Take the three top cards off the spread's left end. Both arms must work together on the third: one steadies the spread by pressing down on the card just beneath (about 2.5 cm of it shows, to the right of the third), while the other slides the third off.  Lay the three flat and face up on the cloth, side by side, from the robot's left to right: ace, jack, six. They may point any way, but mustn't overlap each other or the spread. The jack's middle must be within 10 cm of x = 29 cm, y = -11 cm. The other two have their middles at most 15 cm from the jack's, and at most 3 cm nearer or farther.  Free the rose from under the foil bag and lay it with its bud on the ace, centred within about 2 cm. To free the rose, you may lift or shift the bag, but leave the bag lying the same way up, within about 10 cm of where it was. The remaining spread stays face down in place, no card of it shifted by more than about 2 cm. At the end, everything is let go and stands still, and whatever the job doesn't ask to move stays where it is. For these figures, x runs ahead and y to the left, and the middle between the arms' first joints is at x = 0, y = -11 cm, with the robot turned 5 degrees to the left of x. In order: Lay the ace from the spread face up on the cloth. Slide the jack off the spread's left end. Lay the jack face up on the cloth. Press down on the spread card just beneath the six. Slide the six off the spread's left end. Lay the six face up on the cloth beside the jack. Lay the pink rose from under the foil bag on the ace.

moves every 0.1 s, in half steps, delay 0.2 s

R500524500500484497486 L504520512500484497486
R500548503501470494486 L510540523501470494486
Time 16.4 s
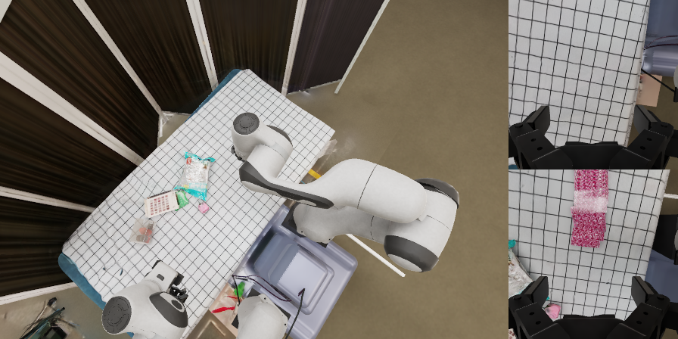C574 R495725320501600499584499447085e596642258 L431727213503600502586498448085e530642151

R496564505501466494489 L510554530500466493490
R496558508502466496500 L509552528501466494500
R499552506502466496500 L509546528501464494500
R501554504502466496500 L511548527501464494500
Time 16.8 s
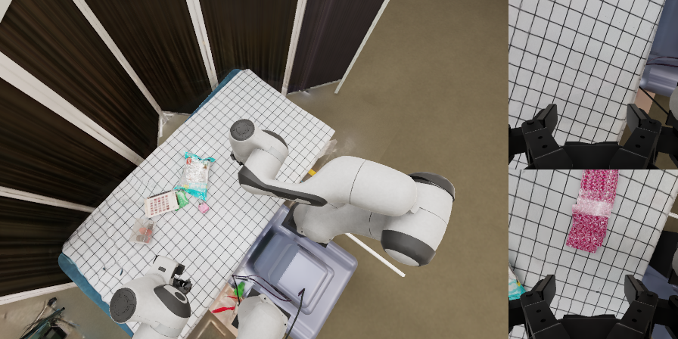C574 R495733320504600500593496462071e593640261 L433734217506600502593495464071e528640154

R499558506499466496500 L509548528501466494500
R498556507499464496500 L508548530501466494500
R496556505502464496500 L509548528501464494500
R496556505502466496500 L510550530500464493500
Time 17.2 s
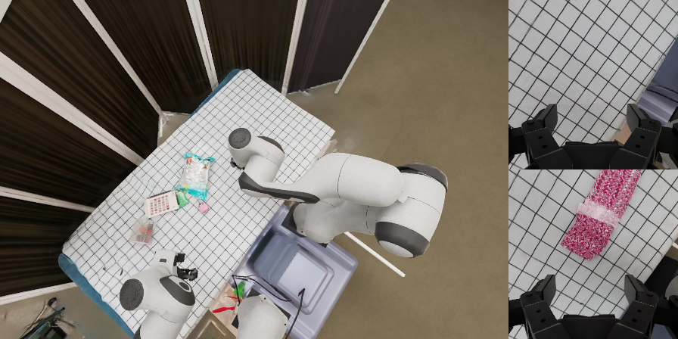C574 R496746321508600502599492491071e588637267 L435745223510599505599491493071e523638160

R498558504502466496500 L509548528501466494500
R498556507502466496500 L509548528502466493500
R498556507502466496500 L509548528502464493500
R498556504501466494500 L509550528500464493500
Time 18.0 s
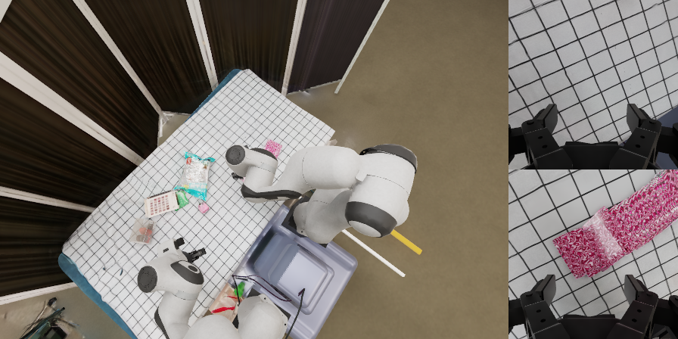C574 R495768322513599508591485539071e572634276 L439763234515598512589481542071e509634170

R496534505500482497500 L506528521500480497500
R498530504500484497500 L505524516500482497500
R498526507500478497500 L505524516502478496500
R499536506500478497500 L507534520502480496500
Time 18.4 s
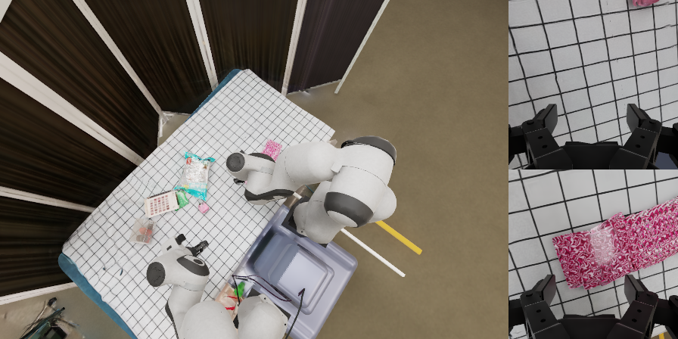C574 R495779322513598512580482558071e561634281 L442773239516598516577478560071e501634176

R498524504500490500500 L504522512500488497500
R499514506502492499500 L501512512500490500500
R498512504502488499500 L501510512502488499500
R500518503502488499500 L506518511500490497500
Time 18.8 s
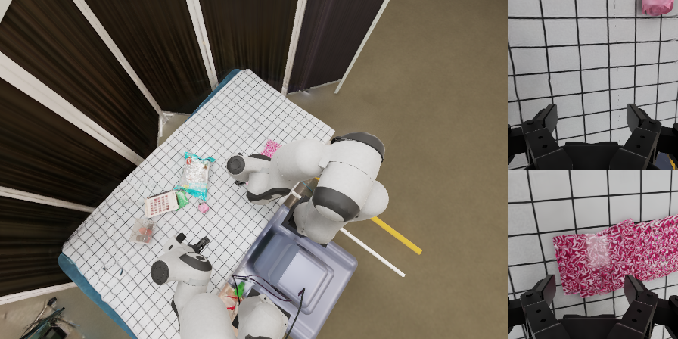C574 R495784323513598514571481568071e554635284 L442777241516597518567476570071e496634180

R498518504500490500500 L504516509500490497500
R498516504500492500500 L500512510499490498500
R497514502500492500500 L503512510500492500500
R498514504502490499500 L504514509502492499500
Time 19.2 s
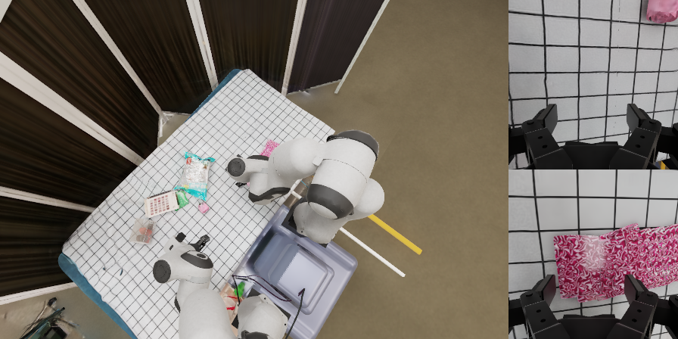C574 R495787323513598515565480573071e552635286 L443780243516597520562475574071e493634181

R498508504 L502510506502494499500
R498504504 L500504503
hold
hold
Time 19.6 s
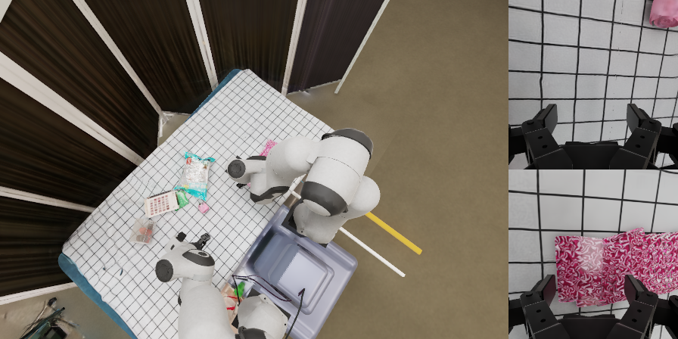C574 R495790323513598516561479576071e549636287 L444782244515597521558474578071e491635183

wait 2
R507516512
R515530523500496500500
R514534522
R504524512
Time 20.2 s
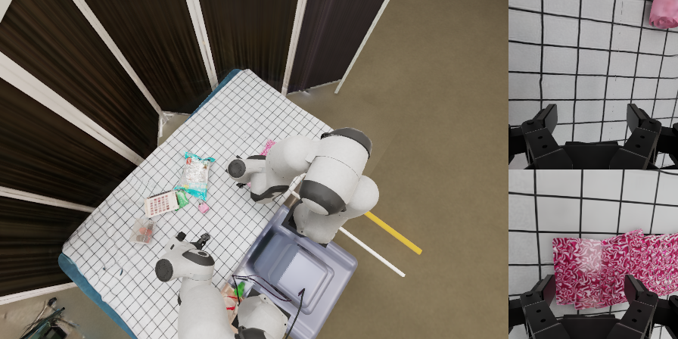C574 R495790324513598517561479576071e548636288 L444782244515597521558474578071e491635183

R497512502
R500512500
R490508480
R478506459
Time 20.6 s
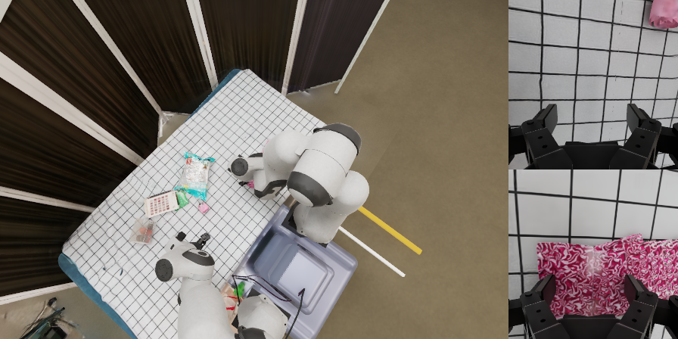C574 R497796327512598517560479578071e542638292 L444782244515597521558474578071e491635183

R470500445
R473498448
R475498454
R476500455
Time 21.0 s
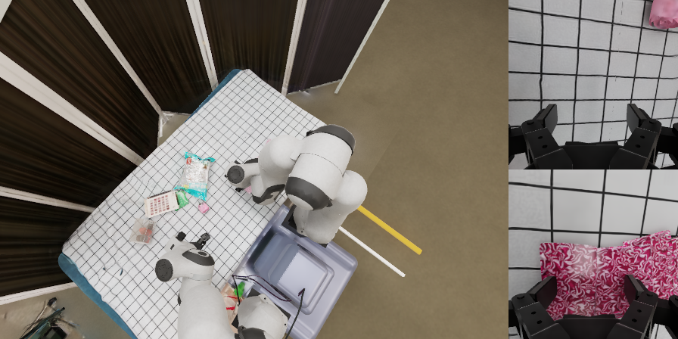C574 R493797321512598517559479578071e540639291 L444782244515597521558474578071e491635183

R484500469
R496488488
R500478500497502500500
R491476494489500506500
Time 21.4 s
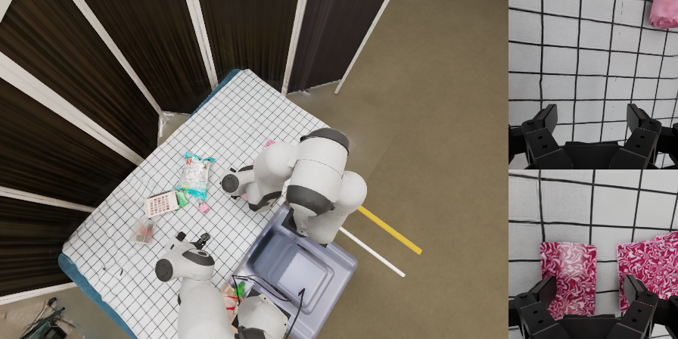C574 R488797312512598517560479578071e539639288 L444782244515597521558474578071e491635183

R484484489484500509500
R486494491484500509500
R488496491489500509500
R487496490490500507500
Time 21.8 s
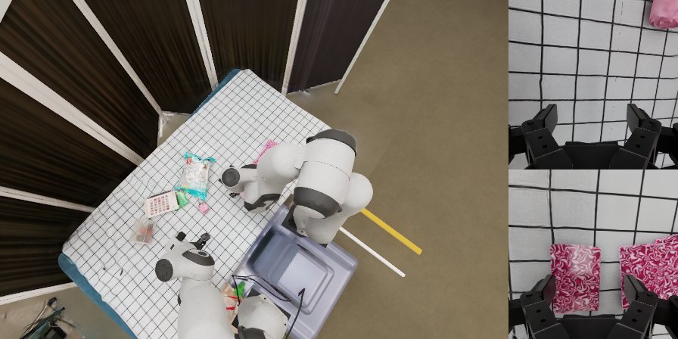C574 R486793312508599511561486578071e542637287 L444782244515597521558474578071e491635183

R490496490490500507500
R487494493489500509500
R490494493490500507500
R496496495495498504500
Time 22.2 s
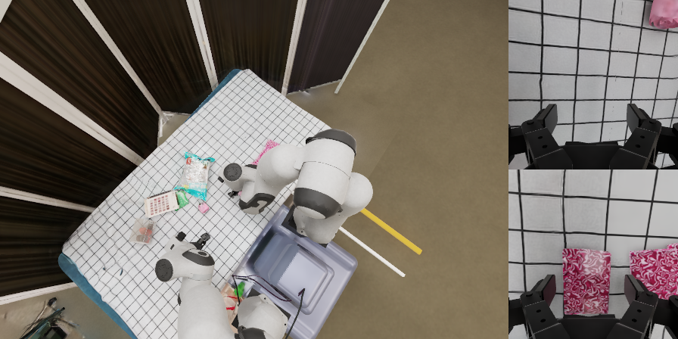C574 R483793310502600503562496579071e542637287 L444782244515597521558474578071e491635183

R500498497
hold
hold
hold
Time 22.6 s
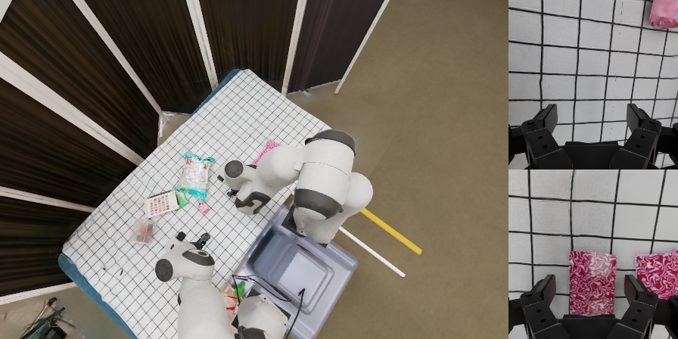C574 R482792310500600500561500579071e542637286 L444782244515597521558474578071e491635183

hold
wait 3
R500508500500502500500
R501516502
R501522502500504500500
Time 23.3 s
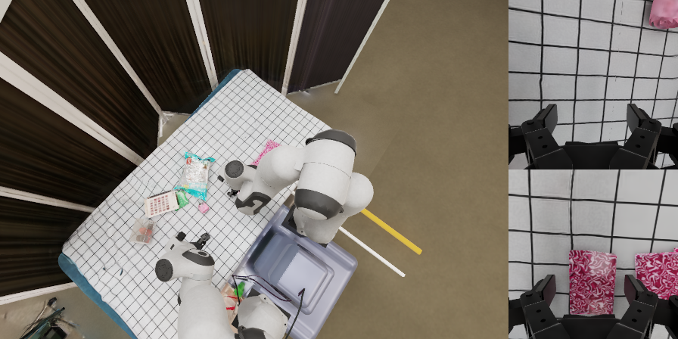C574 R482792310500600500561500579071e542637286 L444782244515597521558474578071e491635183

R500520503
R498516504
R497512502500502500500
R498512501
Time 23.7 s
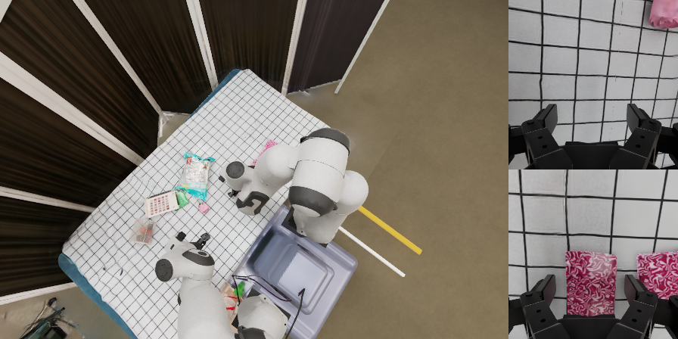C574 R482796310500600500562500578071e539639288 L444782244515597521558474578071e491635183

R498512501
R498508501
R497506502
R497502502500500500482
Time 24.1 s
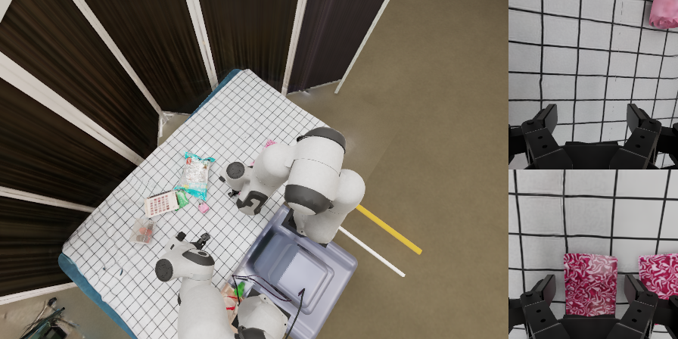C574 R483797310500600500563500578071e537640289 L444782244515597521558474578071e491635183

R498502501500500500482
R498504501499500498485
R498504501499500498494
hold
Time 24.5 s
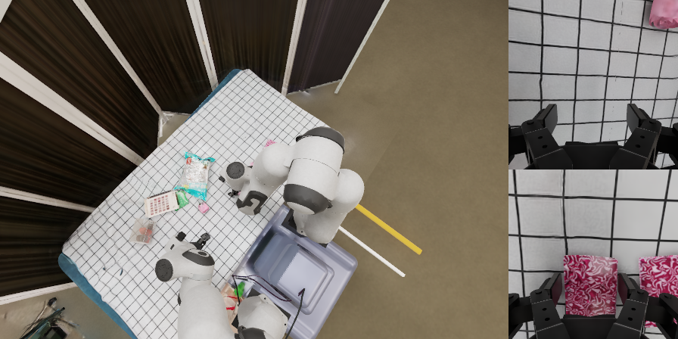C574 R482798310499600500563500578056e537640289 L444782244515597521558474578071e491635183

R502504499
R502504499
R502504499
R502504499
R502504499
R502504499
R502504499
R502504499
R502504499
R502504499
R500480497 L506494508510500493500
R499458496497500500500 L512490516517500487500
R494446489484502505490 L516486521524500482500
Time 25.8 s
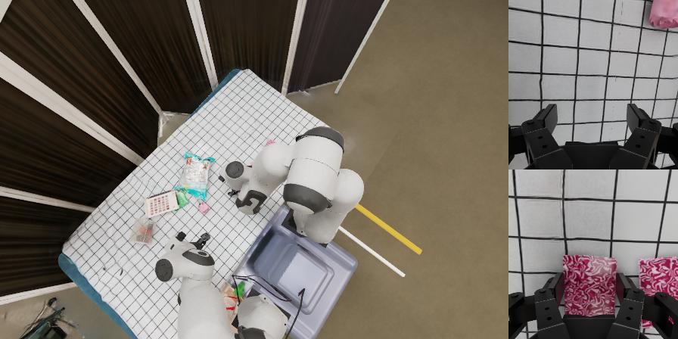C574 R482797310500600500563500578053e538639289 L444782245516596521557473577071e491635183

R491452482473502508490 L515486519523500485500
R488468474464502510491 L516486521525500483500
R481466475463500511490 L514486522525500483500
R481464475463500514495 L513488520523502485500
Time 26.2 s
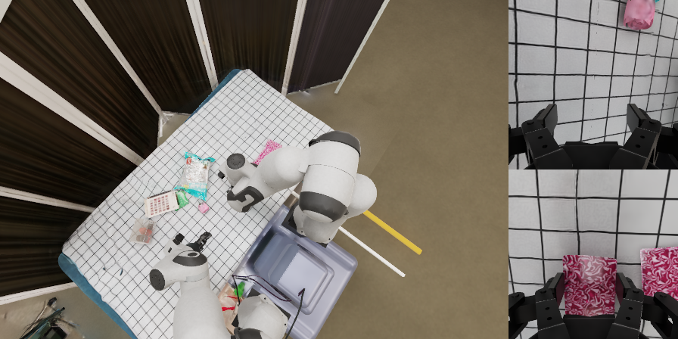C574 R481790309498600491564509576052e545637285 L446780248525591534554458573071e490635183

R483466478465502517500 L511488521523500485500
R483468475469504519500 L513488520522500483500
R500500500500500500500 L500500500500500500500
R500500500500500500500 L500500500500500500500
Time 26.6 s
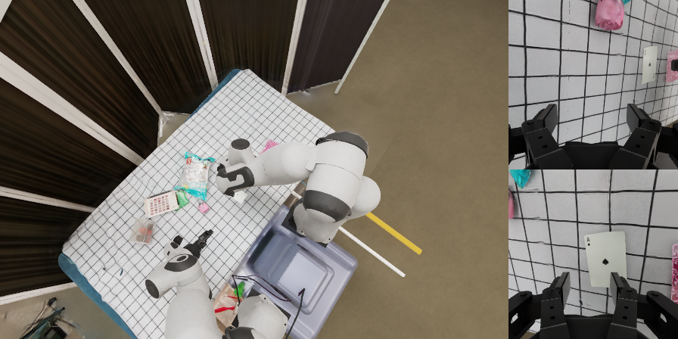C574 R478783303489593465563534570042e548636285 L449777252536580548548441565071e488635183

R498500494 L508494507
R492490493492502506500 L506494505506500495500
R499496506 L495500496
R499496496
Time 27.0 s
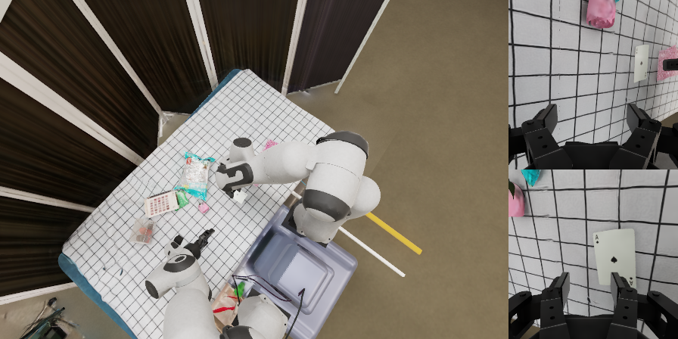C574 R477782302486591460563539567043e548636285 L451777253538577550545437563071e487635183

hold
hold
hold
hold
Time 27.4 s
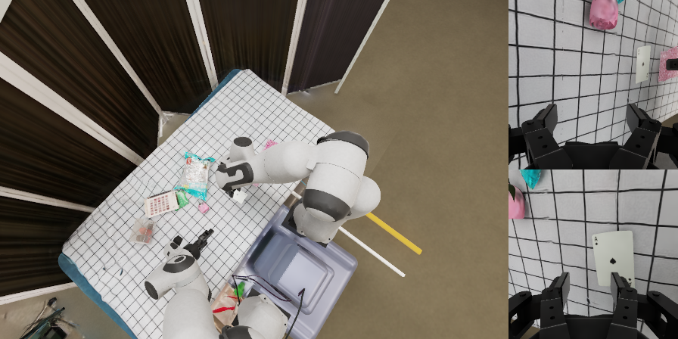C574 R477782302485591461562539567043e548636285 L450777253538578550545437563071e487635183

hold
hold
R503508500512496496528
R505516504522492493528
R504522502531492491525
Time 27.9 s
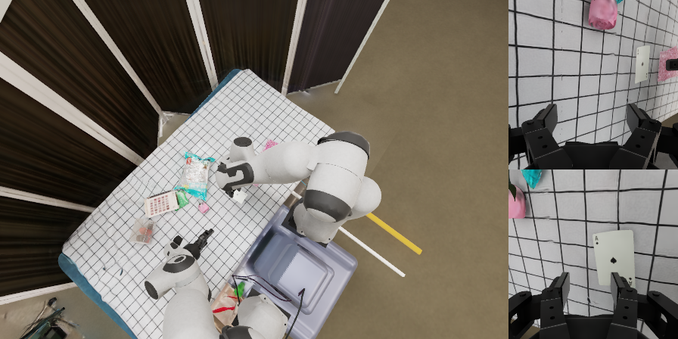C574 R477782302486591462562538568045e548636284 L450777253538577550545437563071e487635183

R504520502530492492516
R504520505527494492507
R505518504522494493500
R502516506518496494500
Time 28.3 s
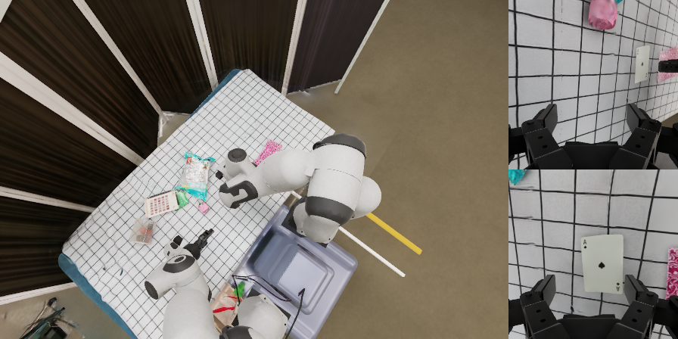C574 R478786303493598480559520578071e547636283 L450777253538577550545437563071e487635183

R502514506518496494500
R501516504521494494500
R501516502519496495500
R501510502510498497500
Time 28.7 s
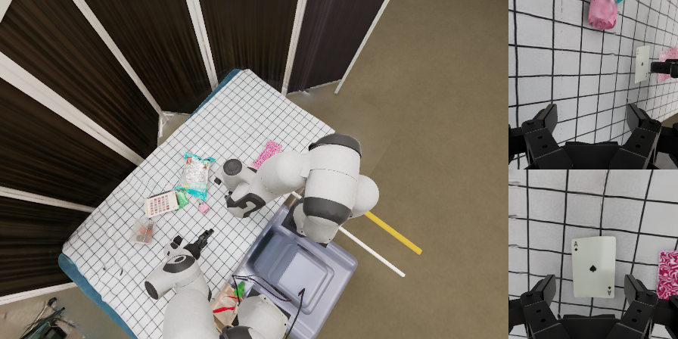C574 R478788303497600492557508582071e546636283 L450777253538577550545437563071e487635183

R499502506
R498500504
hold
hold
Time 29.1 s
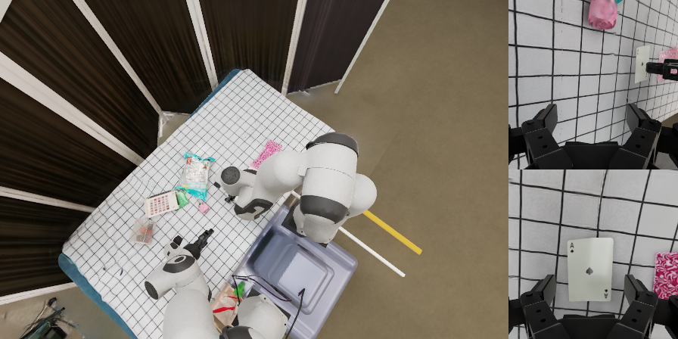C574 R479790304499600501555500583071e544637284 L450777253538577550545437563071e487635183

R501514502
R500524503
R498528504
R497520502500498500500
R497514502
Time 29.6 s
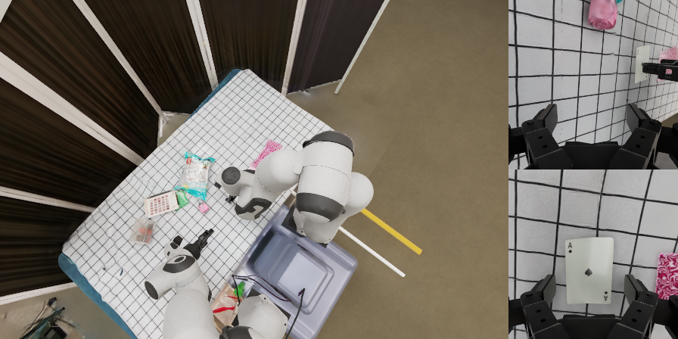C574 R479792304500600500555500583071e542637285 L450777253538577550545437563071e487635183

R498514501
R497514502
R498512501
R497510502
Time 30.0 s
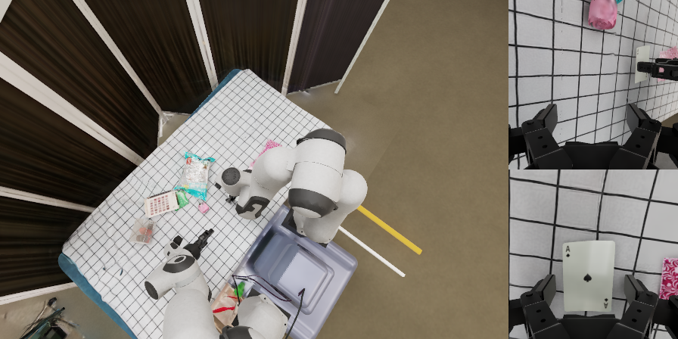C574 R479796304500600500554500584071e538639288 L450777253538577550545437563071e487635183

R498506501
R498504501
R497502500500498500482
R498502501500500500482
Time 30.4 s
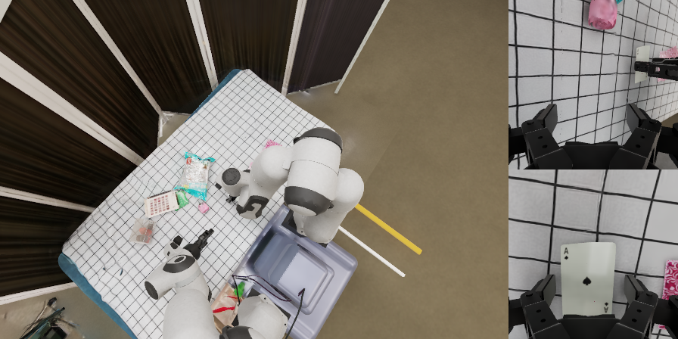C574 R479797304500600500554500584071e536640289 L450777253538577550545437563071e487635183

R498502501500500500485
R498502501500500500494
hold
hold
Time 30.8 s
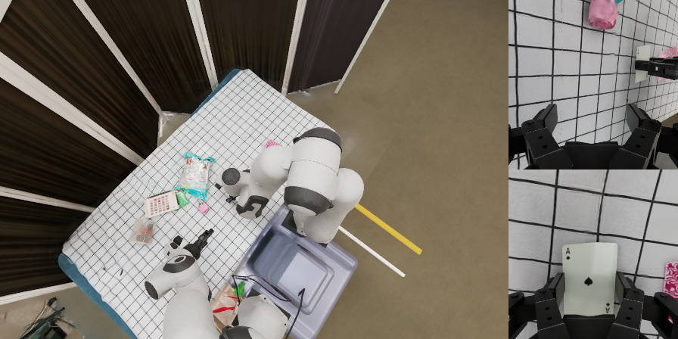C574 R479797304500600500554500584053e536640289 L450777253538577550545437563071e487635183

R500488497 L482500476
R498472494 L465500451
R497460492 L453500435
R488470471 L457498437
R483488452 L460498445502502499500
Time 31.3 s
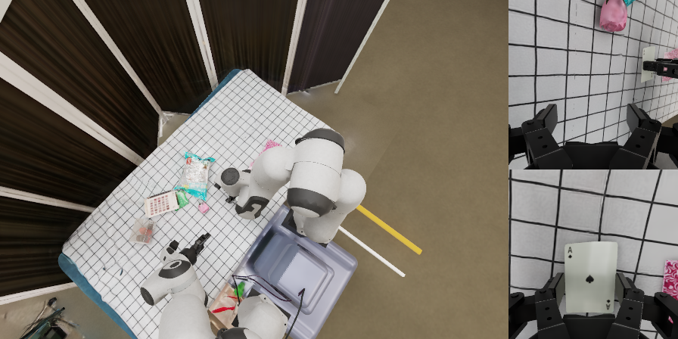C574 R478794304500600500554500584053e538639287 L446777247538578551545437563071e486635182

R475496438500504500500 L457500444
R471496439 L455502441
R469496440 L456502443
R470500438 L457500444500500500500
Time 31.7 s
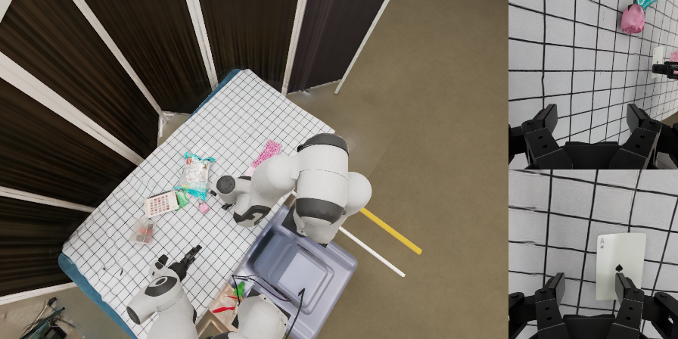C574 R474792294500600500555500584053e540638283 L437777235538577552545436562071e483635179

R470500438500502500500 L458500442
R470500438 L458502442
R470500438500504500500 L458502442
R470498435 L474502467
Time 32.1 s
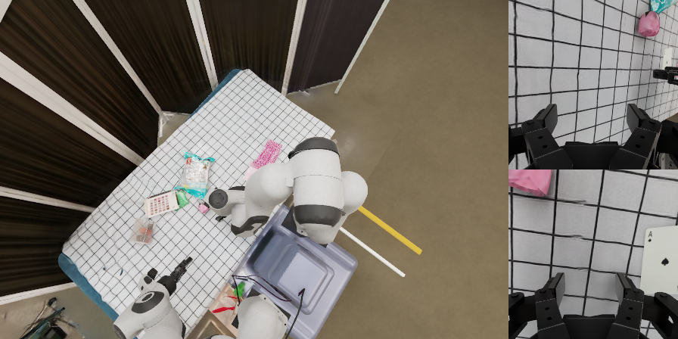C574 R468792281500600500555500583053e537639281 L428776223537577552545436562071e480636176

R470498438 L493502490
R470498438500502500500 L504504505
R470500438
R470500438500504500500 L498502497
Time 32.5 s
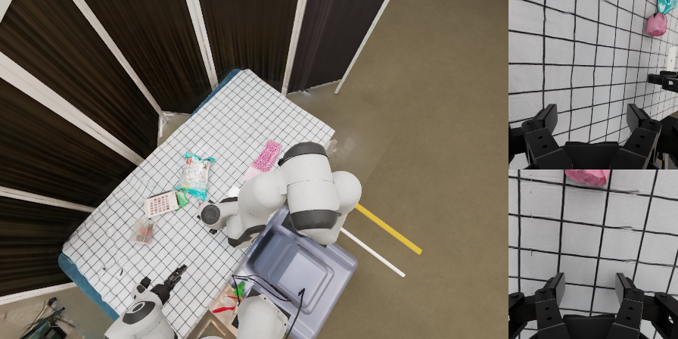C574 R462792267500600500557500582053e533640279 L424776217538577552546436562071e477637176

R470500438
R469498436
R470498438
R472498443501502502500
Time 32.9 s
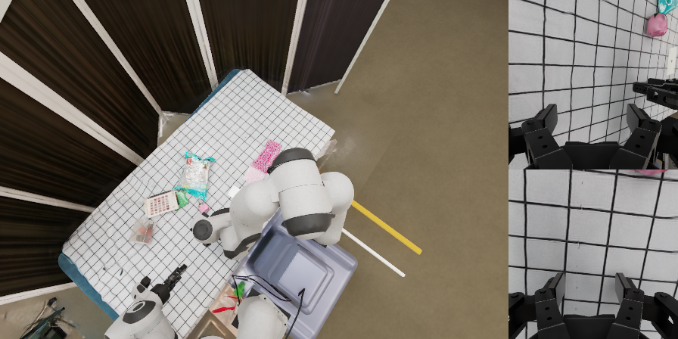C574 R456792254500600500558500581053e528643276 L424777217538577552545436562071e477637176

R482498463
R487502473
R487504477502502499500
R484506472
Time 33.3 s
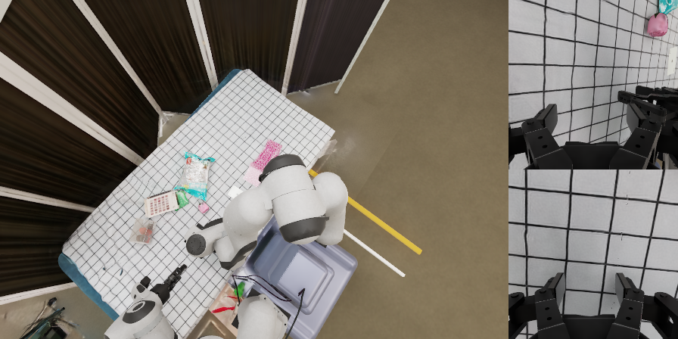C574 R452793244499600500559500581053e523645273 L424777217538577552545436562071e476637176

R487504477
R492500486
R495504494
R496508498
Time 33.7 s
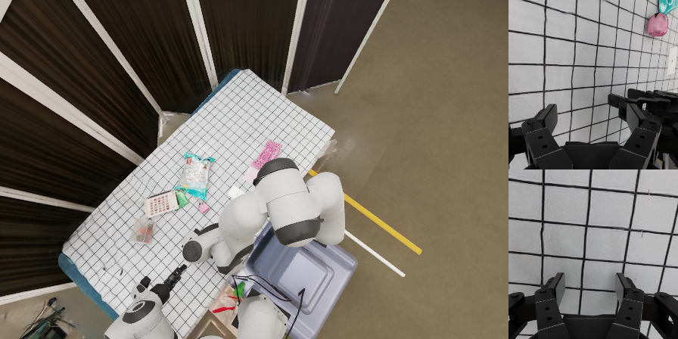C574 R449794239500600500559500581053e520647272 L424777217538577551545436562071e476637176

R496512498
R498512497
R498510497
R498504497498502501518
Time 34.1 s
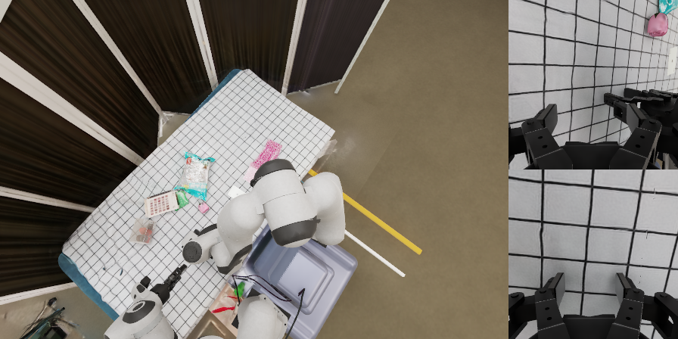C574 R449796239500600501559499581053e519648271 L424777217538577551545436562071e476637176

R496496498498502501518
R497496500500500500516
R499496498500500500507
R499496498
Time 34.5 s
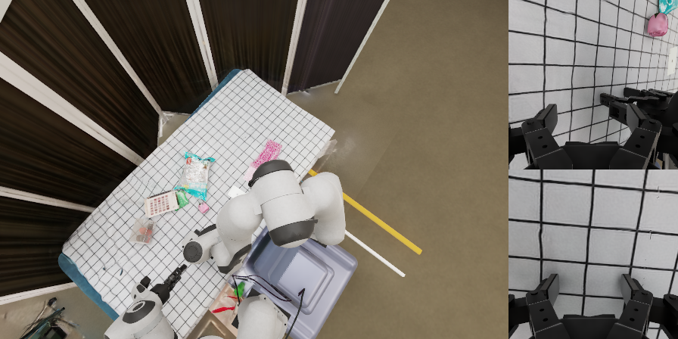C574 R449798239500600500560500580064e518649271 L424777217538577551545436562071e476637176

R499496498
R500496497
hold
hold
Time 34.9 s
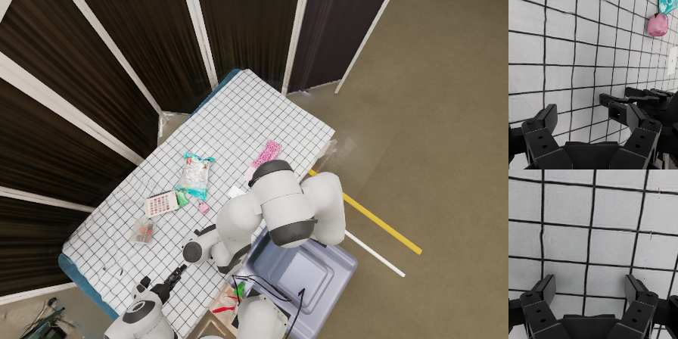C574 R449798238500600500560500580071e518649271 L424777217538577551545436562071e476637176

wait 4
R504466505
R504432509
R518438534502498499500
R533476553503498498500
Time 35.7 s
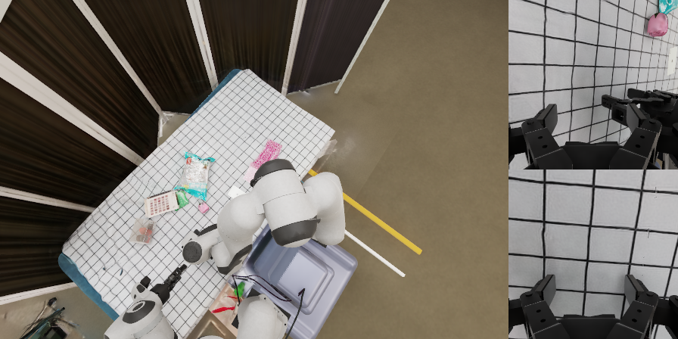C574 R449793239500600500560500580071e520648272 L424777217538577552545436562071e476637176

R534508554
R527504555502498499500
R527494555
R535498562503500498500
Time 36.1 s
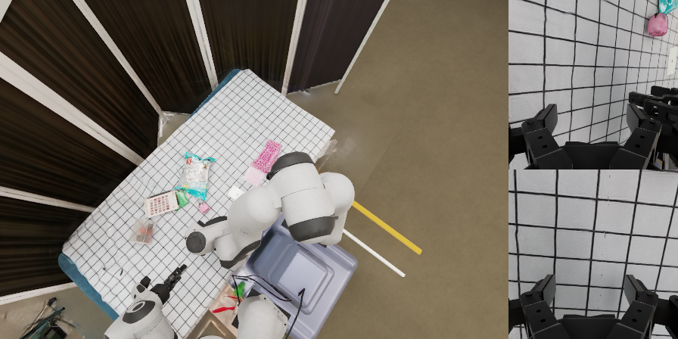C574 R455788249501600502559498580071e529642274 L424777217538577552545436562071e476637176

R522502539
R520502535503498500500
R522500546504498499500
R535500569505498496500
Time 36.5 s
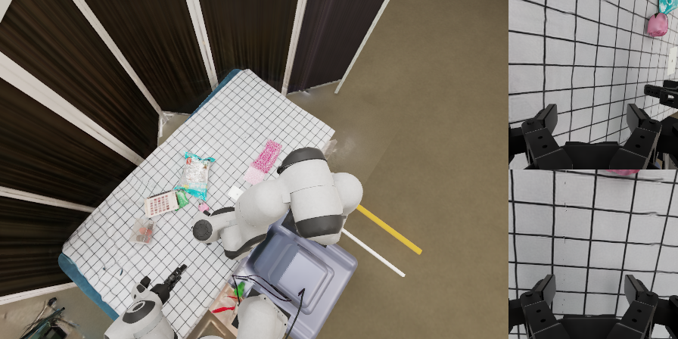C574 R460788259503600504559496580071e534640275 L424777217538577552545436562071e476637176

R520500543
R517500535
R524502545503498500500
R536502570504498499500
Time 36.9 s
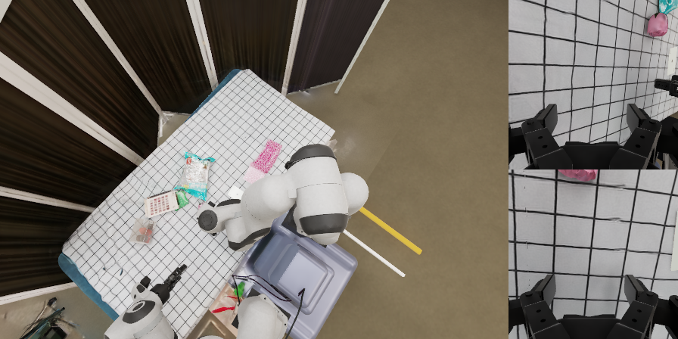C574 R465788269504600506559493581071e538638277 L424777217538577552545436562071e476637176

R523500543
R517500535
R522500546503498498500
R535502569
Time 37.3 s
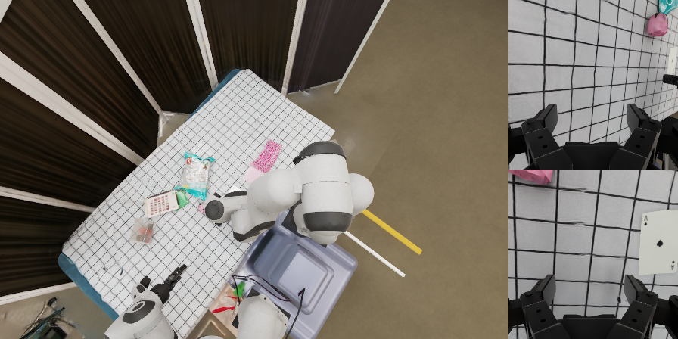C574 R471788279505600508558491581071e542637278 L424777217538577552545436562071e476637176

R520500543
R517500535503498500500
R525500546
R536500570506500498500
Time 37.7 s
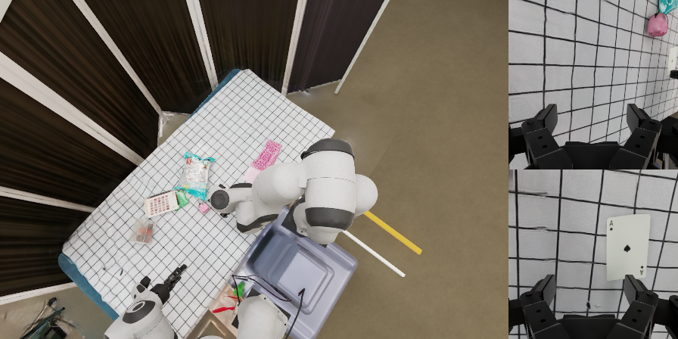C574 R476788289506599509558489581071e544636279 L424777217538577552545436562071e476637176

R521500544
R517500535
R523500543502498499500
R536502570503498498500
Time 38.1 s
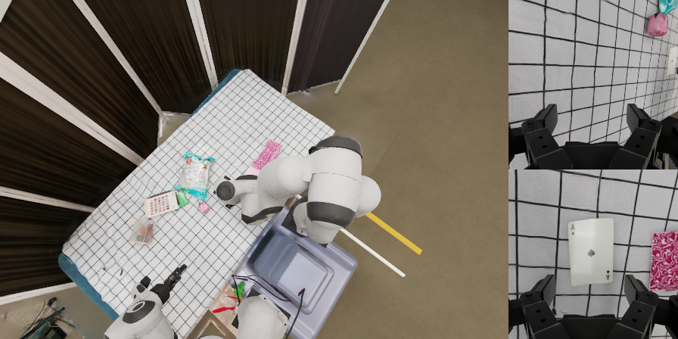C574 R482788299508599512557486581071e547636281 L424777217538577552545436562071e476637176

R520500543
R517500535503498500500
R524500545503498498500
R536502566505498496500
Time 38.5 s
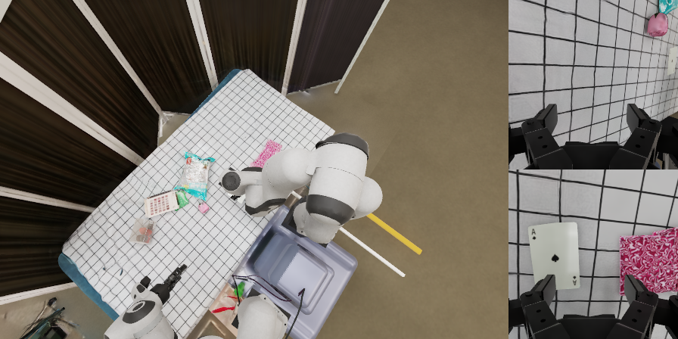C574 R487789309509599513556484581071e549635283 L424777217538577552545436562071e476637176

R520502545
R511502527
R512502526
R517502535502500499500
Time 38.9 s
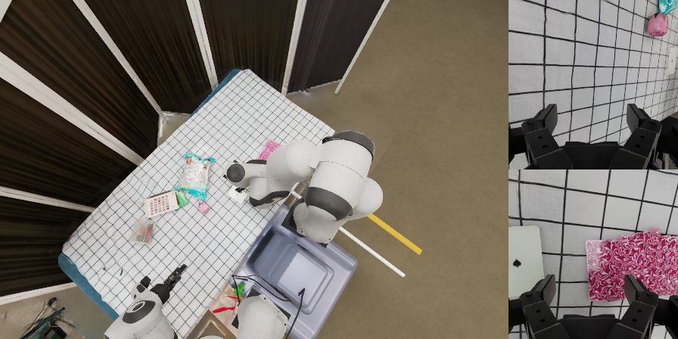C574 R493788319511598516555481581071e550635285 L424777217538577552545436562071e476637176

R511502527
R505502516
R505502516
R506502518503498500500
